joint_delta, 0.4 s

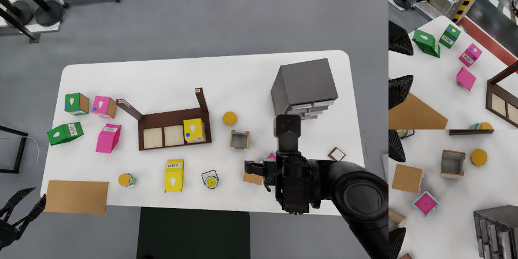R joints -26 -71 23 -115 -145 57 -78, 380 -315 168, 25 0 -97, 0 -100 0, 95. L joints 85 34 50 -138 6 0 -15, 262 419 160, 78 -15 -61, -56 -61 -57, 34. Camera 305 -201 861, 24 16 -96, 4 -99 -15

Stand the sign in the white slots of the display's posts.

L391424390815011044860491
